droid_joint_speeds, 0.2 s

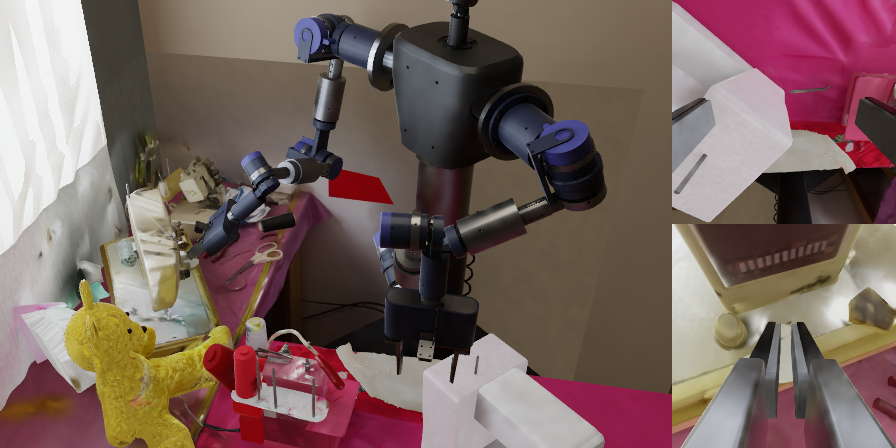R joints 102 -89 -94 -101 -32 84 50, 506 -371 114, 59 -40 -70, -56 -83 0, 6. L joints 26 105 -121 -105 68 144 7, 410 486 334, 0 1 -100, 69 -73 -1, 90. Camera 1116 1241 1359, -46 -69 -56, -83 56 0

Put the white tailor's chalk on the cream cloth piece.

[0.00, 0.00, 0.00, 0.01, 0.01, 0.00, 0.00, 0.95, 0.00, 0.00, 0.00, 0.00, 0.00, 0.00, 0.00, 0.00]
